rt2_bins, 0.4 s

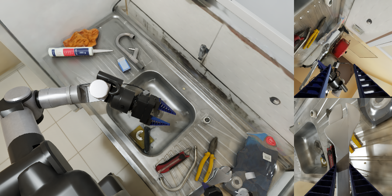R 328 -147 116, 34 43 -84, -27 -81 -52, 28. L 394 119 200, 51 -83 -22, 62 18 76, 53. Camera 197 30 925, 24 27 -93, 75 -67 0

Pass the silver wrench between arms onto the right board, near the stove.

0 109 95 114 74 130 107 255 124 133 135 122 167 137 122
